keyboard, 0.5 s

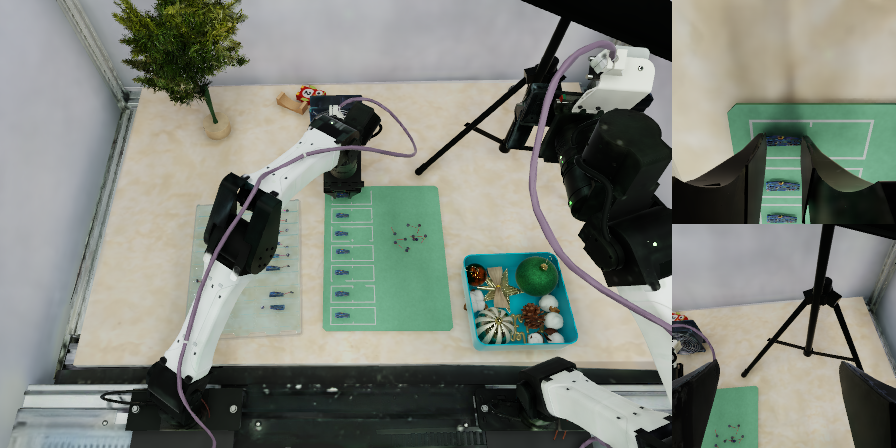R 282 535 469, 7 11 99, 100 4 -8, 86. L -9 938 605, -1 93 36, 100 1 0, 27. Camera 959, -2 87 49, 100 2 0

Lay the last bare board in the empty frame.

L> x7
